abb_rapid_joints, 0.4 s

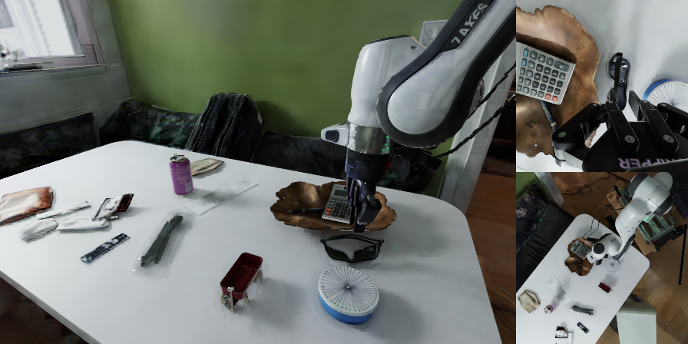R joints 28 17 -12 -138 11 156 -42, 479 124 91, 0 0 -100, -74 67 0, 26. Camera 253 569 431, 71 -57 -43, -64 -77 -3
MoveAbsJ [28.3,16.8,-12.5,-138.3,10.7,156.4,-41.7], vmax, fine, tool0;
g_MoveTo 26.4;

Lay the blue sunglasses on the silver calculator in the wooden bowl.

MoveAbsJ [28.3,18.3,-12.4,-137.1,11.5,156.9,-42.3], vmax, fine, tool0;
g_MoveTo 26.0;
